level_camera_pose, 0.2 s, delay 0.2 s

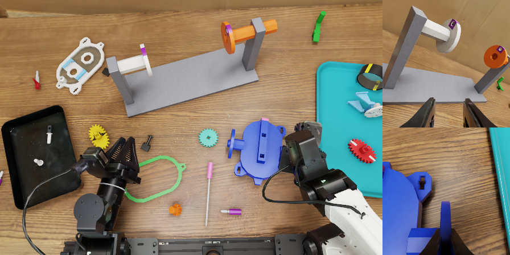R 257 833 225, 11 81 57, 98 -1 -18, 8. L -170 712 211, 20 7 98, 85 -51 -13, 25. Camera 908, -2 94 33, 100 2 0
R564708306511581557598499482008 L458678303520507598585449487025

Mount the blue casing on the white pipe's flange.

R550695311484578561594531485000 L474667298552499585536410477025
